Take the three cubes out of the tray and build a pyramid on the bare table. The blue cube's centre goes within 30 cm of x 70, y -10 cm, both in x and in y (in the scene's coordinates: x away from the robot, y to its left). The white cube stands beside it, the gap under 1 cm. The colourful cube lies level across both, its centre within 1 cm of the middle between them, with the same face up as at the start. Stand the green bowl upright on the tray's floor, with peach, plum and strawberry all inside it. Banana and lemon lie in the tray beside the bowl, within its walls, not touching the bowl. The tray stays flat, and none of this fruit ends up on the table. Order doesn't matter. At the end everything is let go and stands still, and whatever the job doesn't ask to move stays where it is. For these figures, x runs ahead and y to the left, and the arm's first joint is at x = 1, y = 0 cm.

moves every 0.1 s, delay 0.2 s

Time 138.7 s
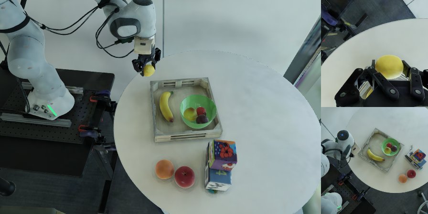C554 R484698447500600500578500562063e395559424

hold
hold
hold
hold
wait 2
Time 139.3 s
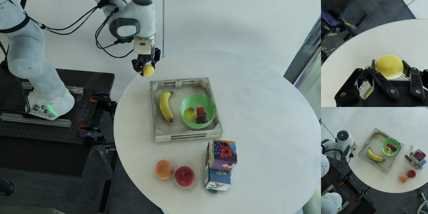C554 R484698447500600500578500562063e394559424

hold
R508493498
R515486495
R536485485
R554486475
R571496466
R582508462
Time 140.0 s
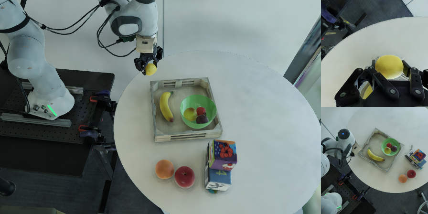C554 R488694446501600500578499563063e396559424

R585525463
R586538465499500503490
R572548473499500503490
R559554479499500503490
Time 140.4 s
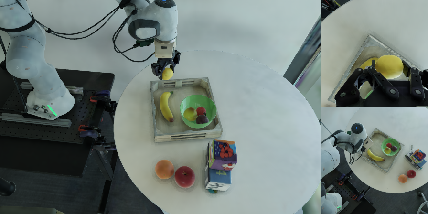C554 R509693435502600501578498563063e408563423

R539549488
R526540494
R516529498
R509521500
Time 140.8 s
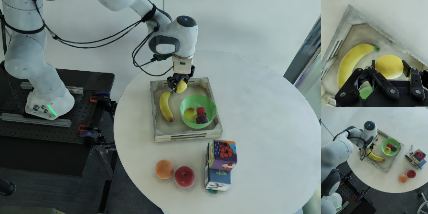C554 R522707429499600500578501562063e425572424

R507513500
R507507500
R507504500
R507502500
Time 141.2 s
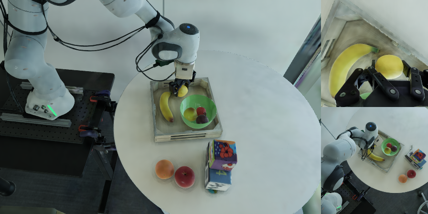C554 R524713429498600500578502563063e430576424

R507502500
R507502500
R506503500
R504503500
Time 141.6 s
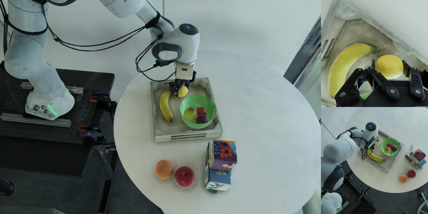C554 R524713429499600500578501563063e430576425

R502502500
R501502500
R500502500
R500502499
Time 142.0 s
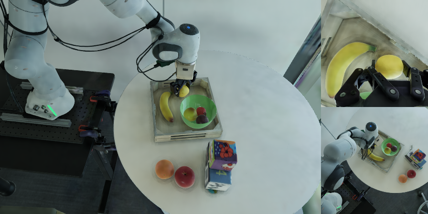C554 R525714429500600500578500563063e431577425

R500502499
R500502499
R500502499
R500502499
R500502499
R500502499
R499502499
R499502499500500500514
R499502499500500500509
R498489499500500500509
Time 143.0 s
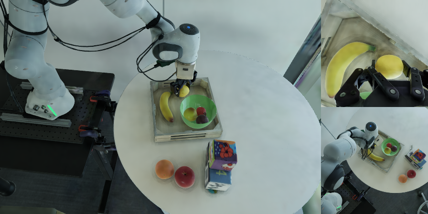C554 R525714429500600500578500563063e431577425

R498476499
R493447500
R486423501
R473404500500500501517
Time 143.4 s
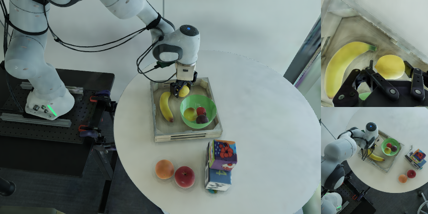C554 R526714428500600500578500562072e430576425

R464394499500500501517
R457402498500500501515
R453414496499500501506
R457436495
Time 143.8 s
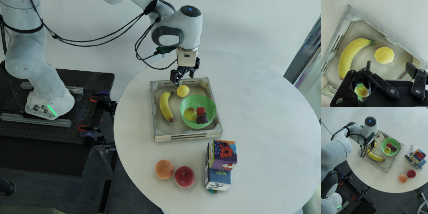C554 R525692429501600501578499562086e420569424

R462452495
R470470495498500502500
R476482495498501502500
R480489495498501502500
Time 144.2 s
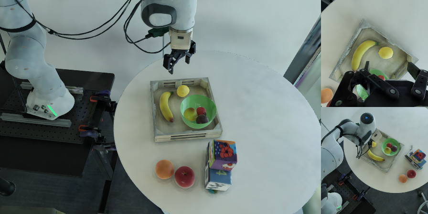C554 R518674429502600502578497563089e407562422

R482491495497501502500
R483490496497500502500
R484489496497500502500
R486489497
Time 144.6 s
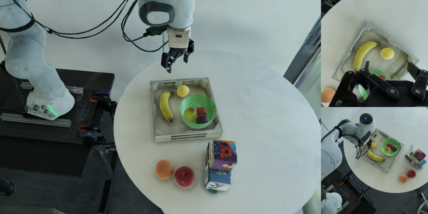C554 R517674428501600502578498563089e404561422

R489491498
R493495499
R497499500
hold
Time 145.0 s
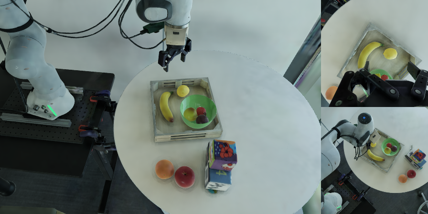C554 R513671428499600500578501563089e402561421

R502503501
R503502501
R504502501
R504502501
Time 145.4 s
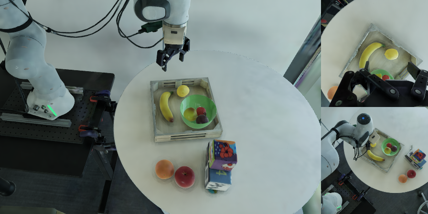C554 R512671428499600500578501563089e400560421

R504502501
R504502501
R504501501
R504501500
R504500500
R504499500
R503499500
hold
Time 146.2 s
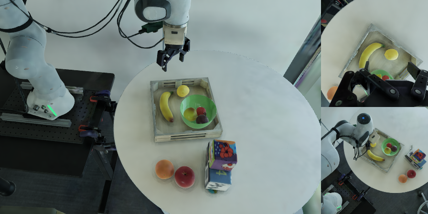C554 R512671428499600499578501563089e401560421

hold
hold
hold
hold
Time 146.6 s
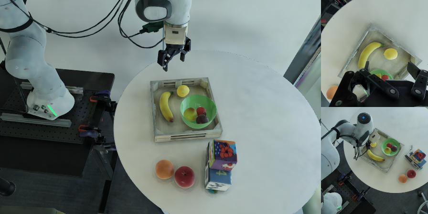C554 R513671428499600499578501563089e401560421

hold
hold
hold
hold
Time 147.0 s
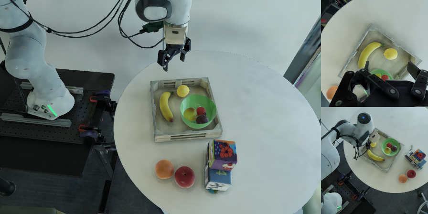C554 R513671428499600499578501563089e401560421

hold
hold
hold
hold
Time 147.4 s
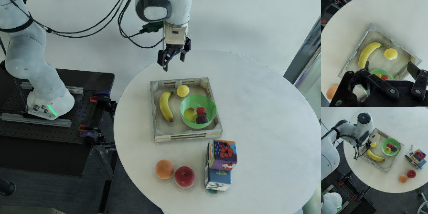C554 R513671428499600499578501563089e401560421

hold
hold
hold
hold
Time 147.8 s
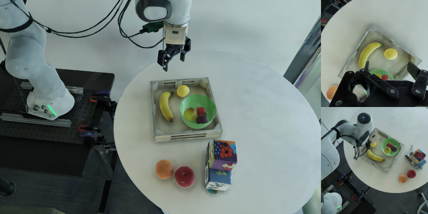C554 R513671428499600499578501563089e401560421

done
